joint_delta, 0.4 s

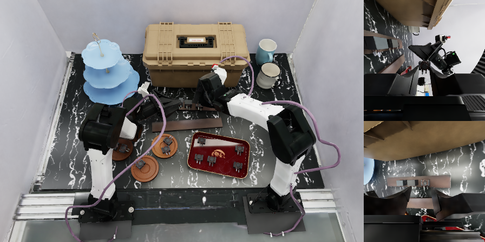R joints 33 107 72 -11 15 40, 422 -69 86, 72 14 -69, -11 -95 -30, 58. L joints -16 121 45 78 46 -92, 379 40 129, 47 -88 3, 0 4 100, 30. Camera -164 50 946, 49 -3 -87, -5 -100 0

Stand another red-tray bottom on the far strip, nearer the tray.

R463437366729352639501 L500500500500500500489
